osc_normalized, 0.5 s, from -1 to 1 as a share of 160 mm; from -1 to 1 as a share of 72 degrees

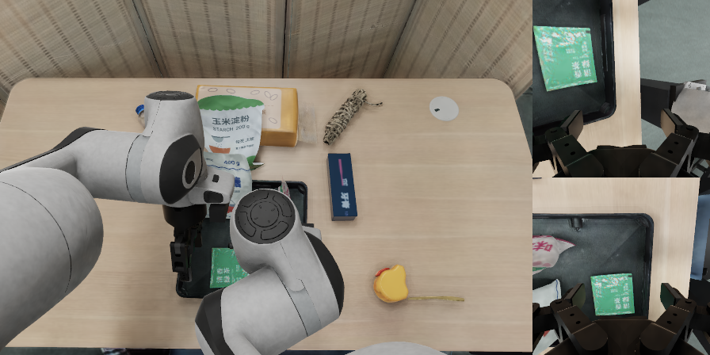R 345 9 139, 0 2 -100, -100 -2 0, 85. L 349 147 142, -57 -3 -82, -82 -1 57, 85. Camera 216 -9 884, 39 3 -92, 7 -100 0

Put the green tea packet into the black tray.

done
